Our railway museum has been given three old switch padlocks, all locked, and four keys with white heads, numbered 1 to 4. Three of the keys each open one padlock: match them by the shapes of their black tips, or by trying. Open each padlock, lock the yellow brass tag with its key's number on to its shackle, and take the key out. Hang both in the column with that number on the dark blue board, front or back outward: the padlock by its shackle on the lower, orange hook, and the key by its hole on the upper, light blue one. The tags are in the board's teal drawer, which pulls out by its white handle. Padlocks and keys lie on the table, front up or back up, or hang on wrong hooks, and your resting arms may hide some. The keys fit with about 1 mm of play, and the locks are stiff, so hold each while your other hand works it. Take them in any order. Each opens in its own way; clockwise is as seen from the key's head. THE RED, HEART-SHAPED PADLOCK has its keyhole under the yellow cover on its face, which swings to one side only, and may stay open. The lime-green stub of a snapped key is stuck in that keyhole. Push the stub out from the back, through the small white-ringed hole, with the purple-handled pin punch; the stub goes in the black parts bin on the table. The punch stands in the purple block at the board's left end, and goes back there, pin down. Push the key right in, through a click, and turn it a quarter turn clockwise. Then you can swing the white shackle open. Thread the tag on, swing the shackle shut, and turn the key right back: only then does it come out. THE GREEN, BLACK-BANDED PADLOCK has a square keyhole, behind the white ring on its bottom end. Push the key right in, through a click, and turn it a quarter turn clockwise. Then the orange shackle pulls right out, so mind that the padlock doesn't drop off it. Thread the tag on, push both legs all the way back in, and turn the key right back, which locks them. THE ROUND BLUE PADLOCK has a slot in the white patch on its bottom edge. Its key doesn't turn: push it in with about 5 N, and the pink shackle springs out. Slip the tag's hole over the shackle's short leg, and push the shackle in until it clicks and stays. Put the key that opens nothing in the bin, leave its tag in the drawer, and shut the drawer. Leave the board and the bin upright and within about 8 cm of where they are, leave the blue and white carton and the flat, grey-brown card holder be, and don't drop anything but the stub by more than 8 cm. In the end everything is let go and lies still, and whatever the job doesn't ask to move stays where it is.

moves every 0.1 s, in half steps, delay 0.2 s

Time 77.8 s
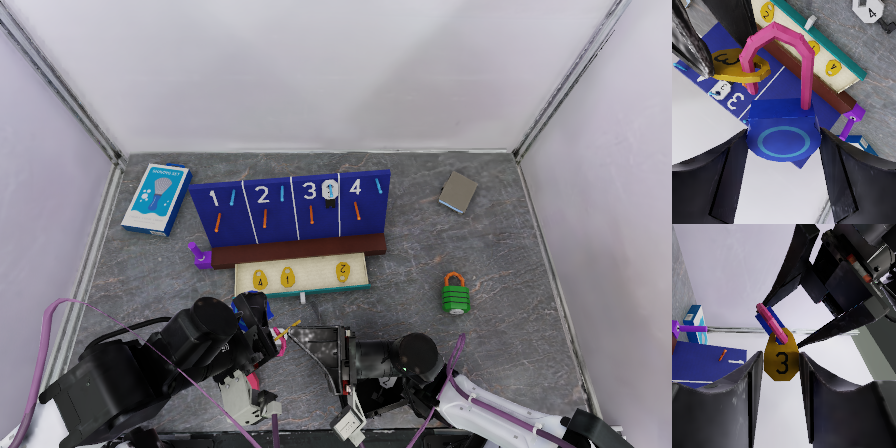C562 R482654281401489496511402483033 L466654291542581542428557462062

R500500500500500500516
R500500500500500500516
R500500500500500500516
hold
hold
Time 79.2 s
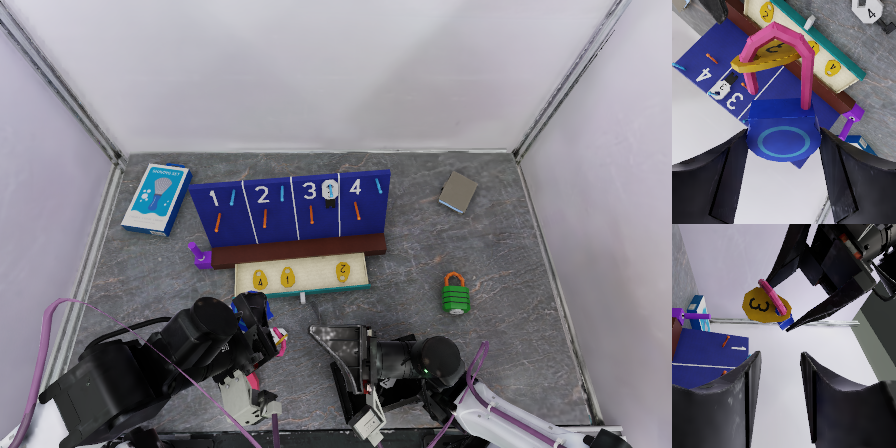C562 R490655282401488498512402486008 L465655291540582541428556458062

R530516522412502520500 L446556424432424524490
R530540534395506518500 L467554419427414521490
R525558546387510516500 L486554423425402515490
R520566551380512513500 L501554424423394512490
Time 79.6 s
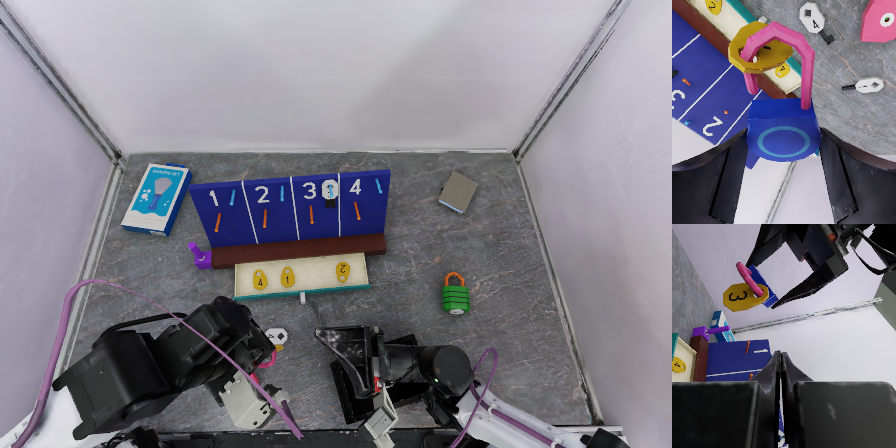C562 R493658282402482503518404522000 L459660284522594527442535427062

R517564554382512513500 L514552427423384505490
R515562554384514514500 L525548431422378502490
R509558555390514513500 L540542442422372493490
R504552552396514514500 L551536453424368489490
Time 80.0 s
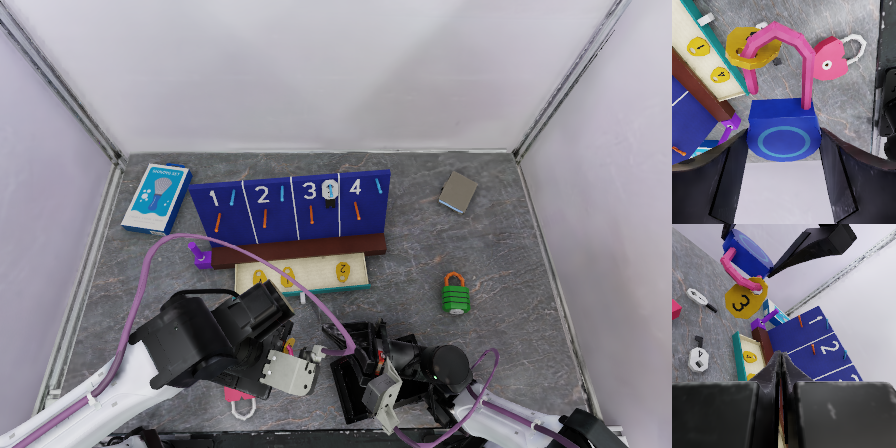C562 R496669288403486518523432570000 L464668278513599505485507401062

R498540554405514514500 L568528466424370481490
R493534559411514512500 L587518478426372472490
R487526560419514513500 L603504495425380460490
R487524560427514511500 L612496507425386452490
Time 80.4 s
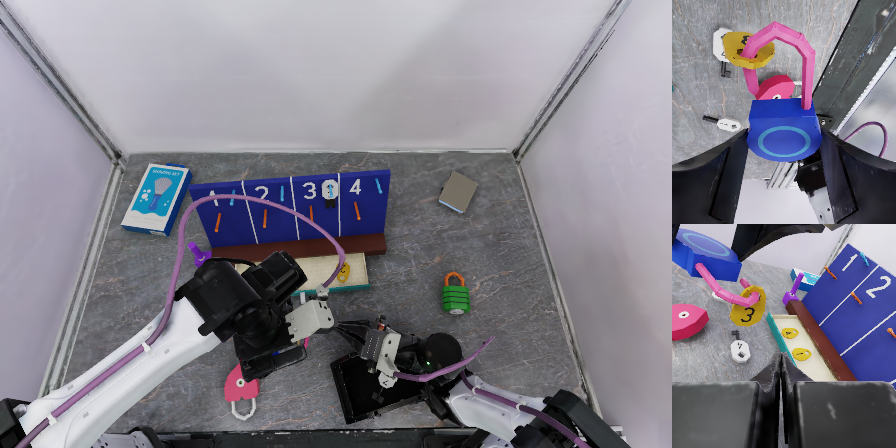C562 R496678294405494529530473592000 L472674277524596486545477414062

R485516559443512509500 L596500507429408451490
R485508559457510508500 L579506506436426453490
R486498555475508506500 L545514490448452469490
R487492548487506505500 L515518478459470483490
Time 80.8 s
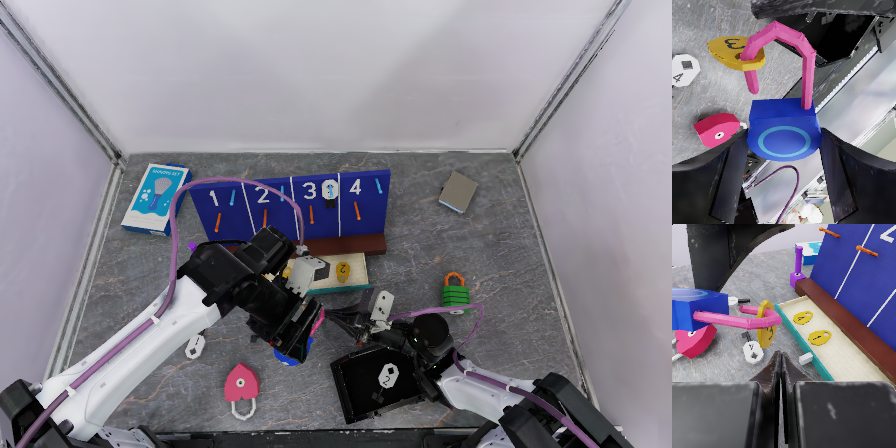C562 R494682301407501536536506593000 L485677282554582483572444458062

R492488535497504503500 L503508470469486491490
R496490528 L501500471478494493490
R499490523 L502492473482498492490
R499488523 L502492473484500491490
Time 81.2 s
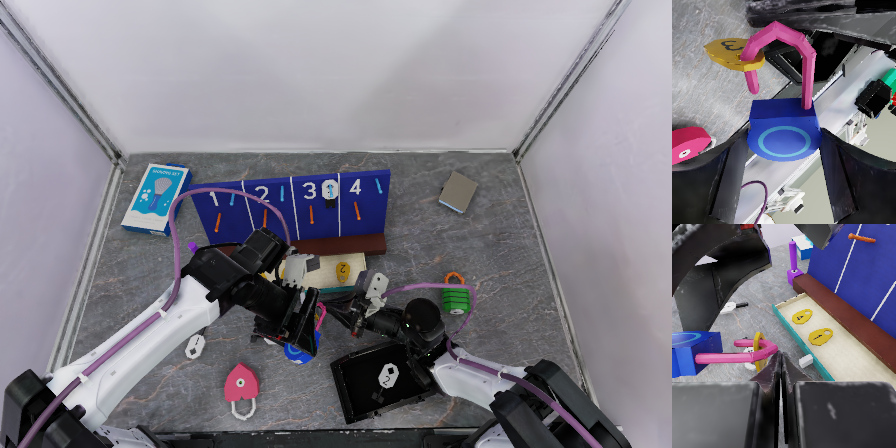C562 R493682304407502536536512592000 L486679282558579482574439470062

R499488523505504503500 L500494471484500493490
R499488523505504503500 L498494472484500493490
R498488519505504503500 L498492474485500495490
R497486513505502503500 L497490480491502496490
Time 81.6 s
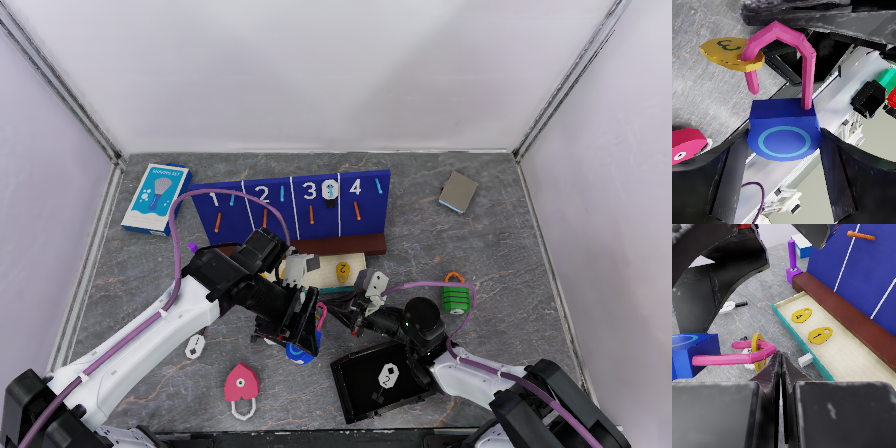C562 R493683305407503537537512592000 L487680281559578480573437472062

R499488506 L497488486493502497490
R499492502 L496492491
L497496495
hold
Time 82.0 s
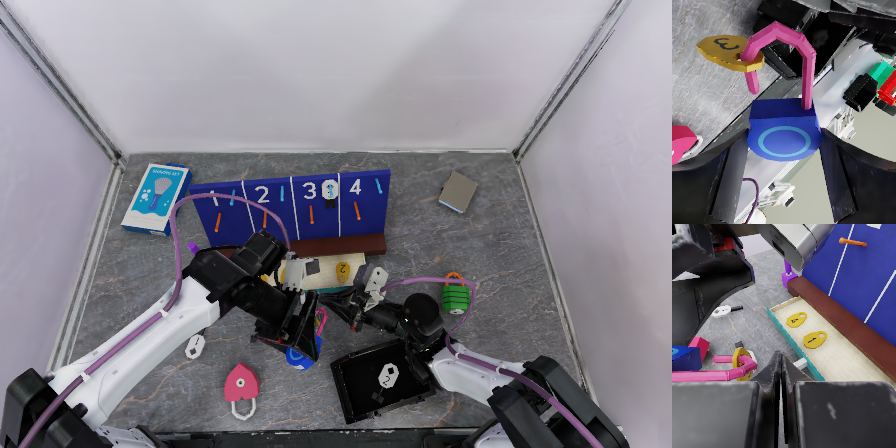C562 R493681307408502538538511592000 L487679279561576476571435475062

hold
hold
hold
hold
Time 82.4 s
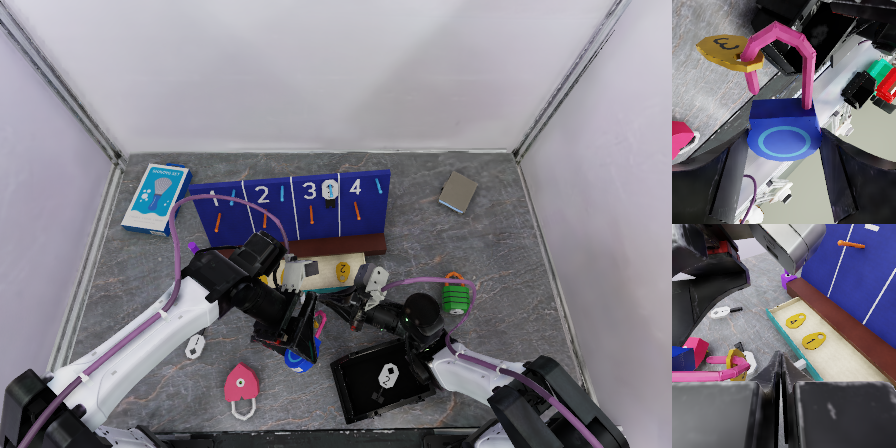C562 R493681307408501538538511592000 L486678278561576475572435475062

hold
hold
hold
hold
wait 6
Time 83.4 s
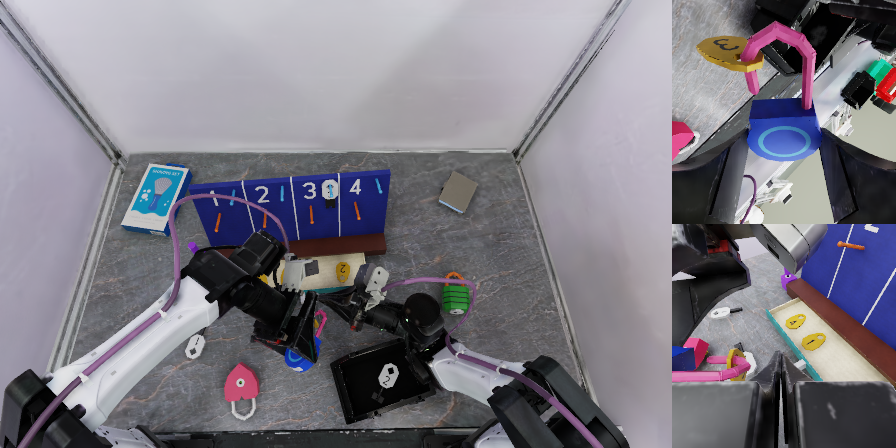C562 R492681307408501538538511592000 L487678279561576476571434475062

R499500494
R497500488498498500500
R498500482496498499500
R497500476
R493498469
R494502464
R495508460493500497500
R499518459491502496500
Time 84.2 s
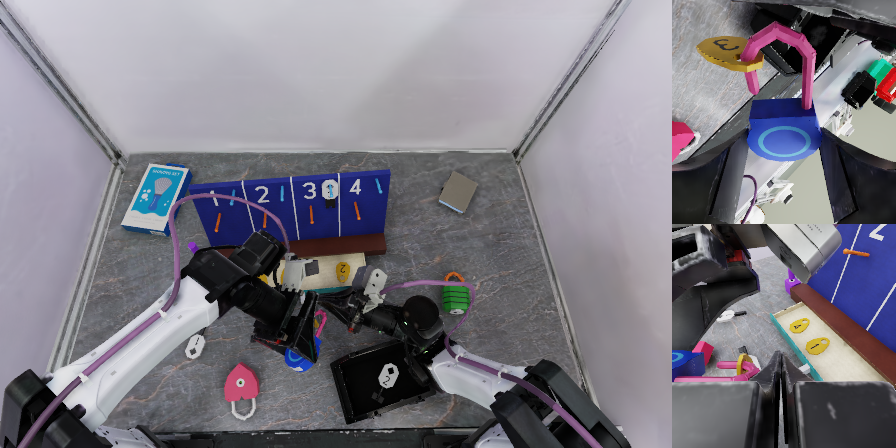C562 R490678304407499537537509593000 L487678279561576476571434475062

R498520457490502494500
R495520454490500494500
R495520452490498494500
R495518450491498496500
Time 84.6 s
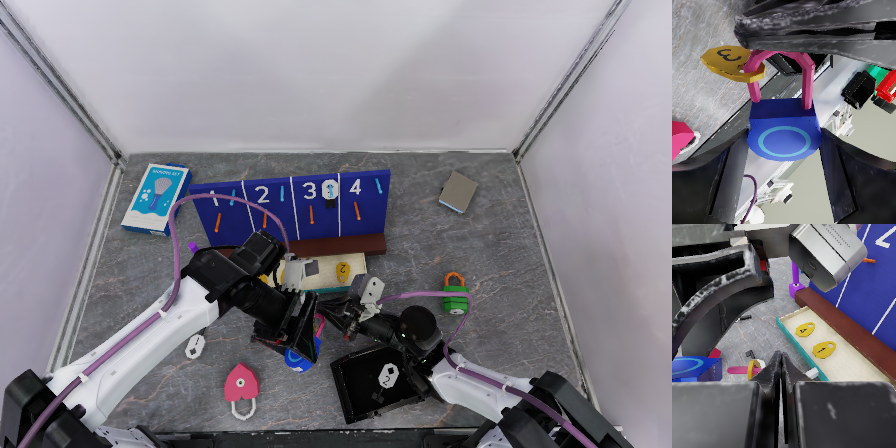C562 R489677301408499540540510591000 L486678278560576475572435475062

R496518456491496496500 L501500506
R500520463491494496500 L503500505
R501520471491494496500 L504500507
R501520471493492496500 L504500507
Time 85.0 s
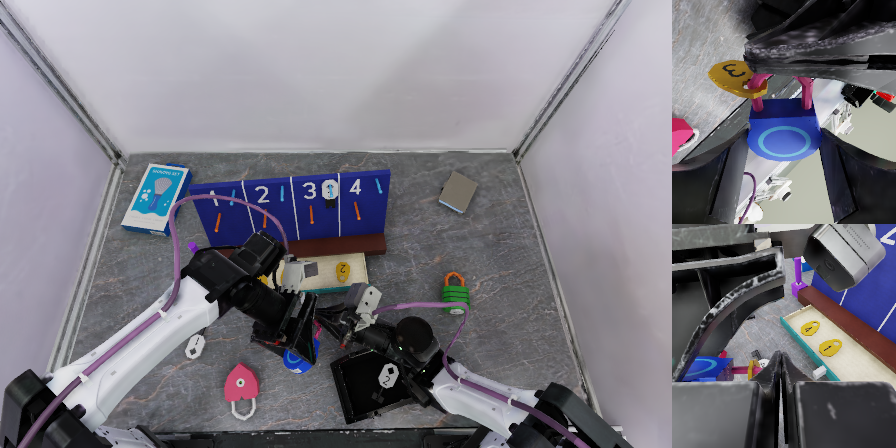C562 R488677298409499542541510590000 L486678278560576474572435476062

R506522480493492496500 L504500507
R509522488493490496500 L503500505
R512522497493490496500 L503500505
R513524503493490496500 L503500505
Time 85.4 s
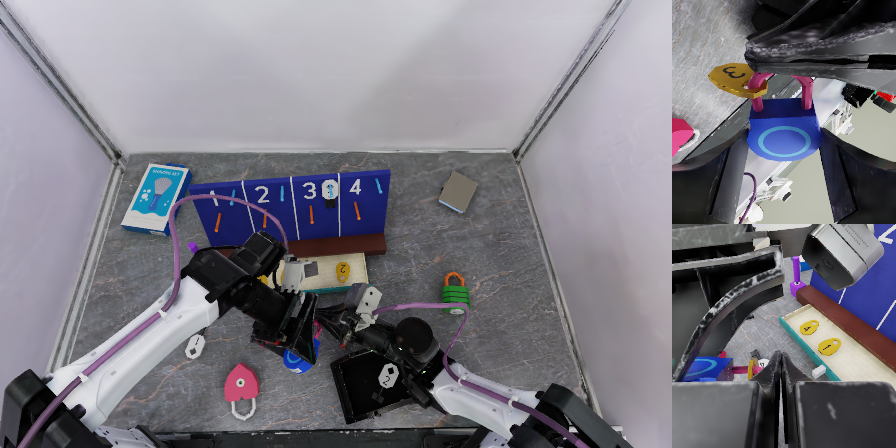C562 R488677298409499542542510590000 L486678278560576475572435475062

R508524500493490496500
R504524501493490496500 L499500496
R505518505495492497500 L496500493
R506512509498492499500 L496500493
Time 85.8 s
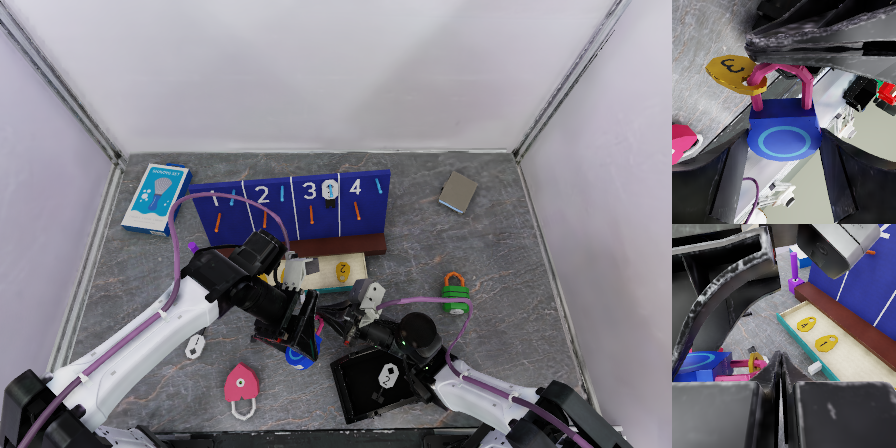C562 R490679300409501541541511591000 L487678280561576477571435474062

R507508515 L496500491
R506502519 L496500491
R505496521 L496500491
R503492520 L496500491
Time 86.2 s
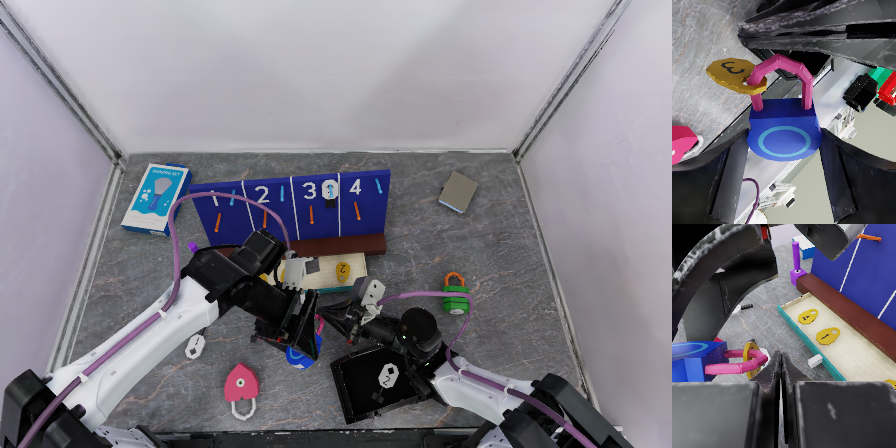C562 R491682301408503539539513591000 L487678280561576477571435473062

R501490514 L496500491
R500490510 L496500493
R500490508 L497500495
R500490510 L499500496
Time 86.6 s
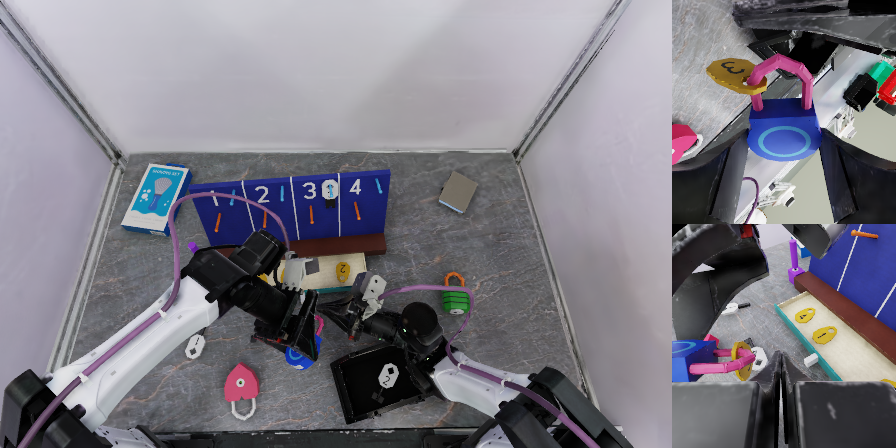C562 R492682302408503538538513592000 L486678279561576477572435474062

R500490510
R500492508
R501496504
hold
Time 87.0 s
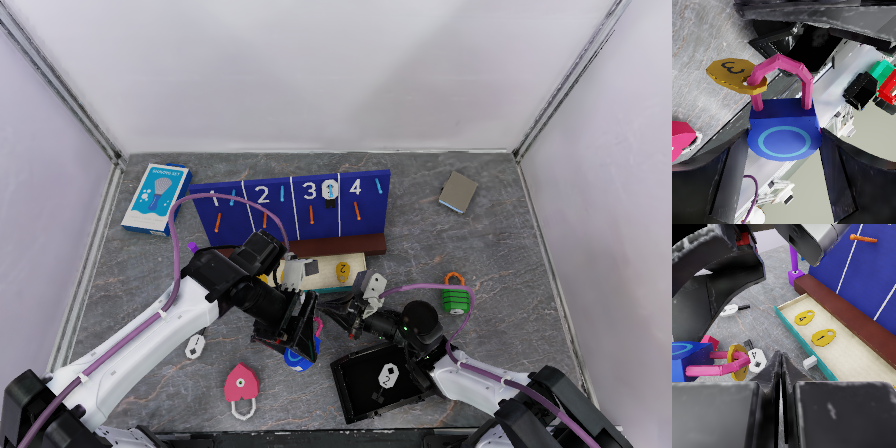C562 R492681303407502538538513592000 L486678279560576476572435474062

hold
hold
hold
R520502508
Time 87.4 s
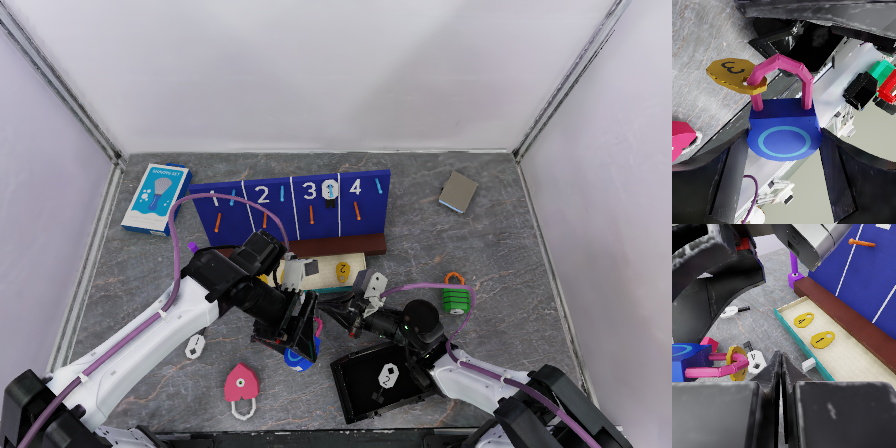C562 R492680303407501537537512592000 L486678279560576476572435474062

R539504516
R545520527490512494540 L496508517512492507490
R541536525483522490540 L492518537524486515490
R546564512468534479540 L484516553551478525490
R565586507456548469540 L476510565576472534490
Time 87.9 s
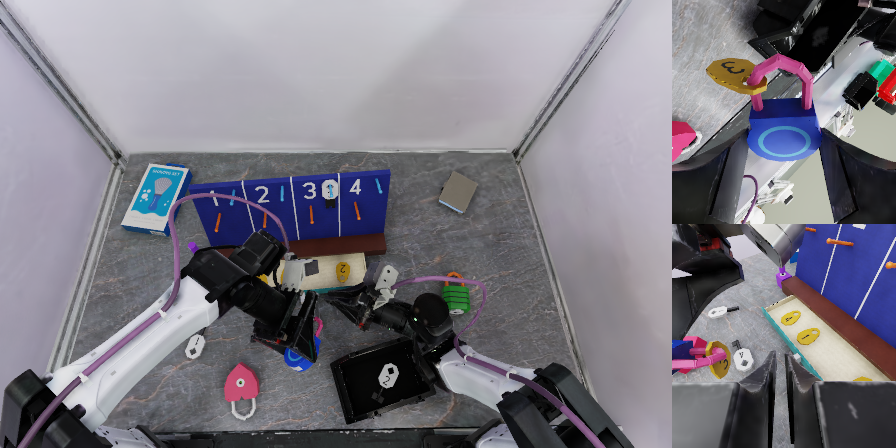C562 R497681308409502541541513590039 L486679280560577478573436474062

R590582498451558464538 L475484559598470533490
R610580487448564461524 L480458554612470530490
R620576478447564457500 L484444563618464522490
R625576473445562455500 L487438577621456515490
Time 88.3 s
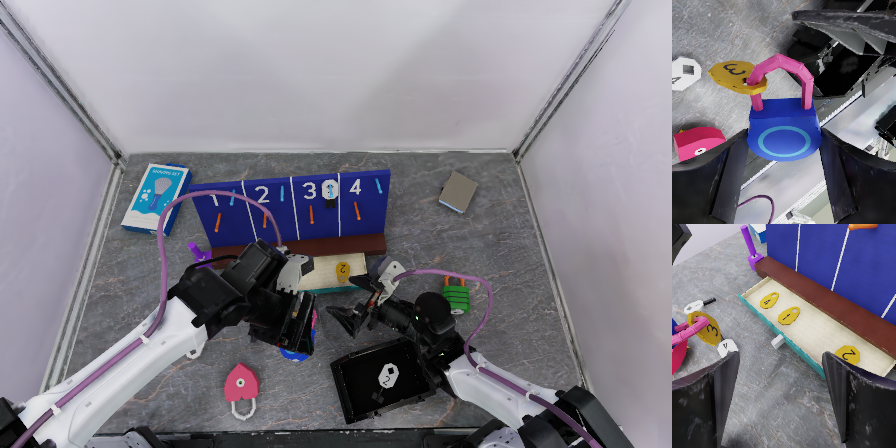C562 R505684310421517558561520577080 L483678283549586510582459459062

R629578472440560454500 L494436590618448506490
R631570474438560455500 L500428597616442498490
R631556474438556453500 L509416601613438484490
R632552467436552453500 L514400604615434471490
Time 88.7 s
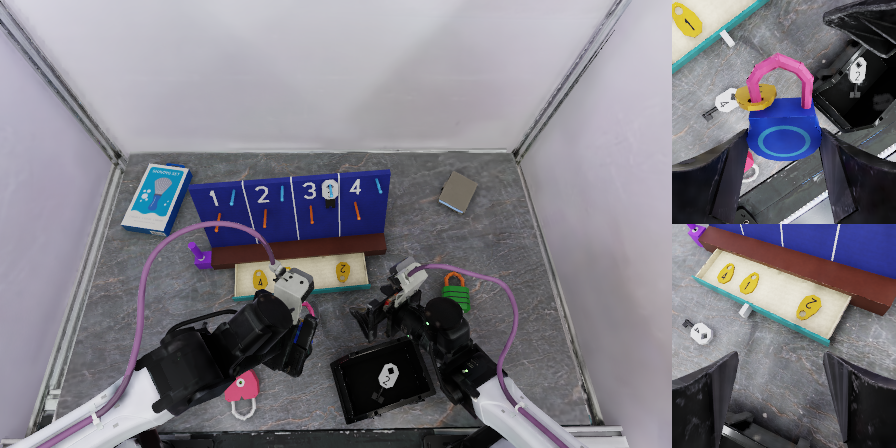C562 R520688309442541571582521554080 L483674286541574554587488452062

R634552465430548453500 L514402606606434463490
R633550463426544454500 L512402604601432458490
R631556464420538455500 L504424608587432459490
R628556460418534457500 L496450608575434462490
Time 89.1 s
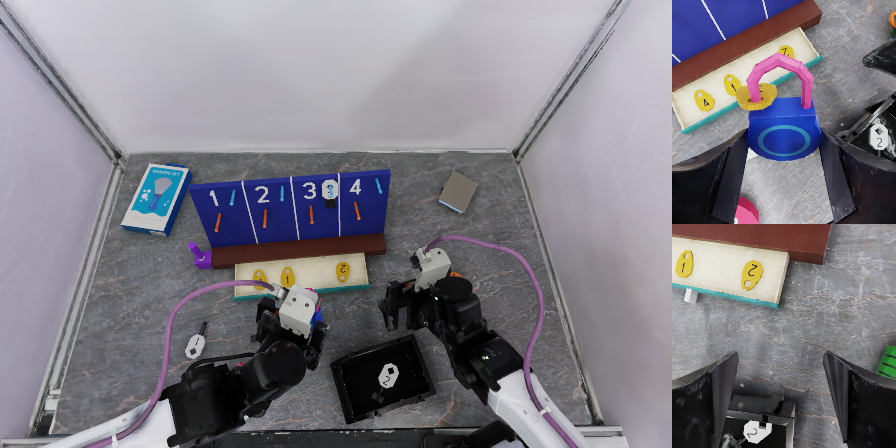C562 R539689311472569566596516524080 L489669298531535588594500467062

R626558450413526461500 L490482615563436469490
R622556443407520464500 L482504625556438475490
R612554462414516473500 L479542642540442487490
R604552480419516480500 L476574653528446496490
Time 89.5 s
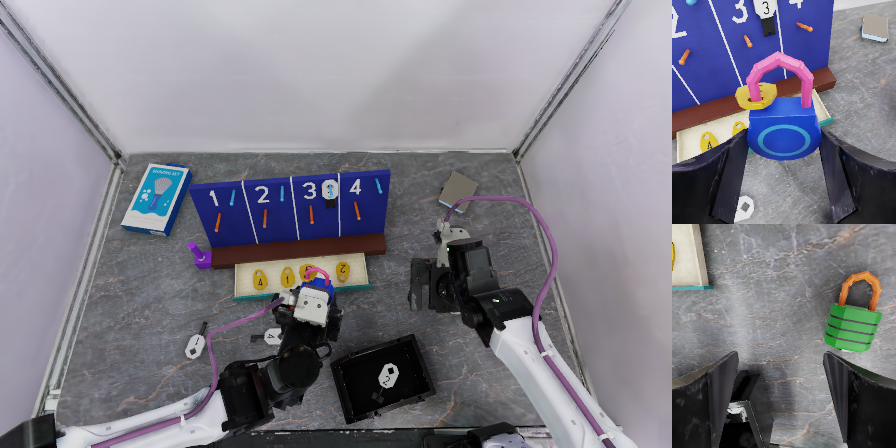C562 R554694312490589544600509505080 L493672310519514597598502481062

R582546491440512487500 L477556633519454495490
R565538497457510490500 L480518601518462488490
R538520479472502492500 L482472566518472481490
R520506471480498492500 L487460548518480479490
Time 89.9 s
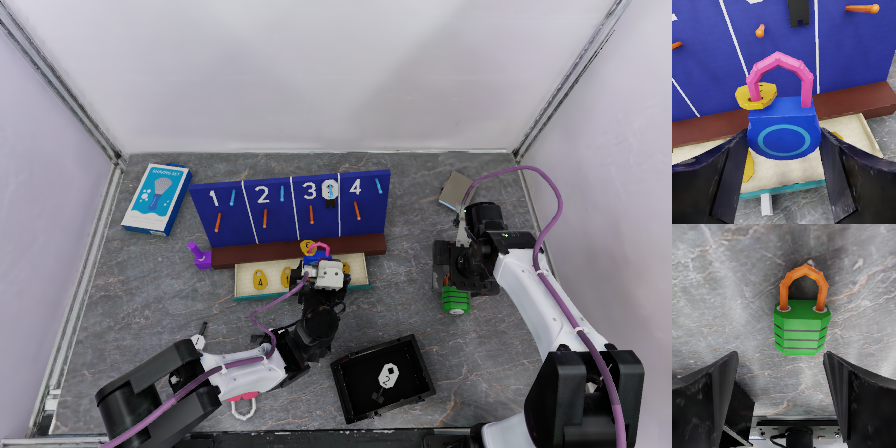C562 R568702318498598518600504492080 L491692332499511599599513500062

R512498464484496493500 L482468529515482484490
R510496463484496493500 L483480514511486487490
R510498465484496493500 L481484508510486490490
R508498465486496493500 L484480504510486490490
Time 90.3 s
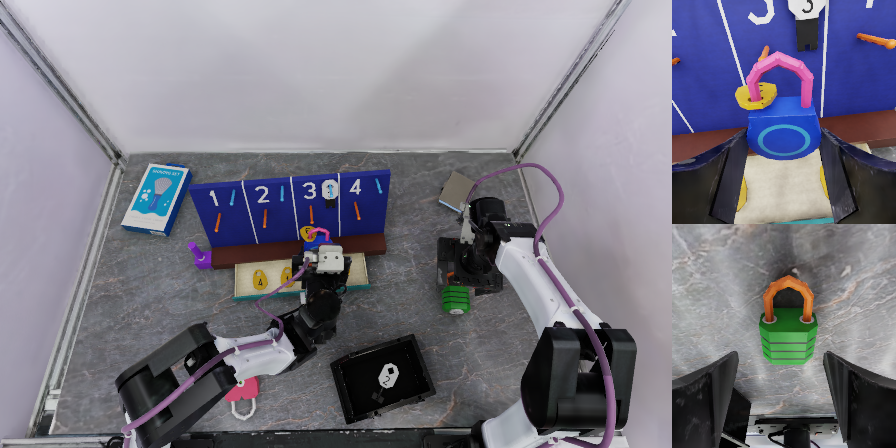C562 R569703318498599515600503491080 L491689337496507600600508503062

R507498470487498495500 L484480504510486490490
R507498476491498496500 L484482504508486490490
R502498483493498497500 L486484503508488490490
R502498491 L488484503506490490490
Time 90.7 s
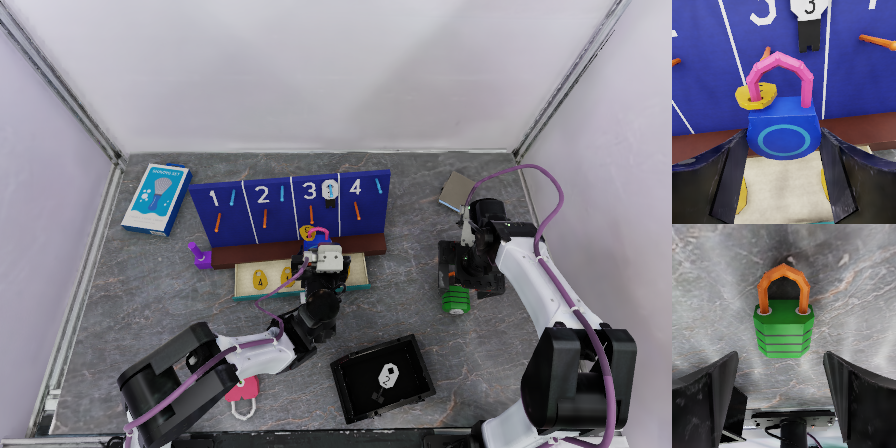C562 R570703315500599510600501492080 L491689337496506600600507504062

L490488502504492493490
L494494501501496496490
hold
hold
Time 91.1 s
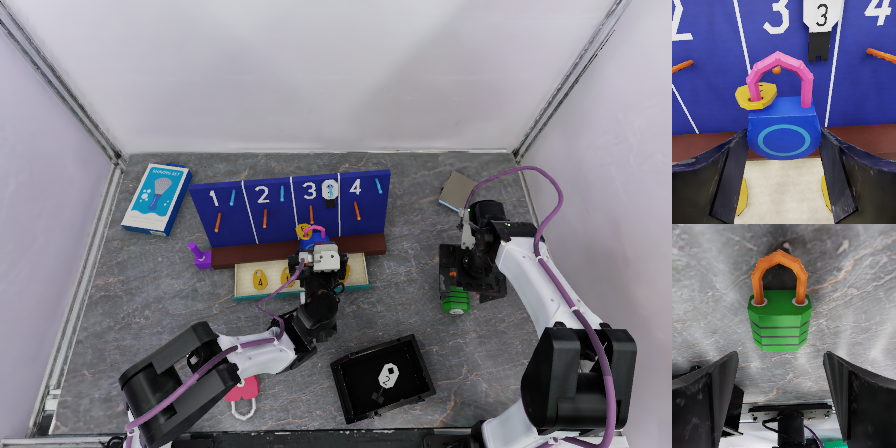C562 R570703314501600508600500493080 L490687338491503600600504509062

hold
hold
hold
hold
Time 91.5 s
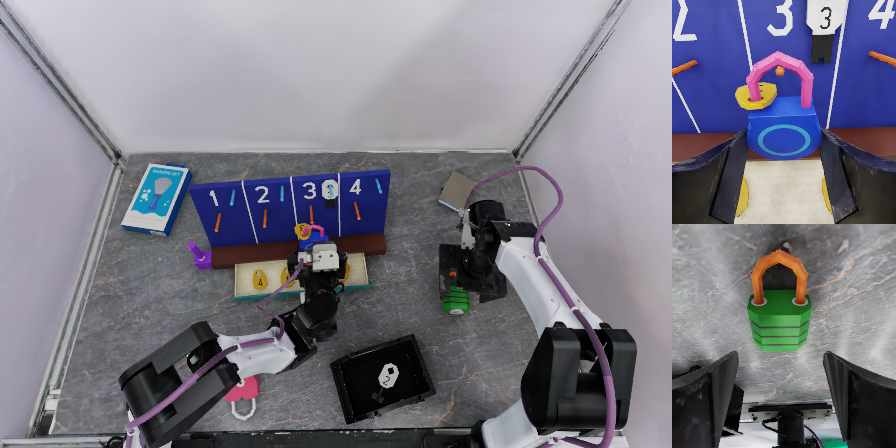C562 R570703314501600508600500493080 L489687338490503600600503509062

hold
hold
hold
hold
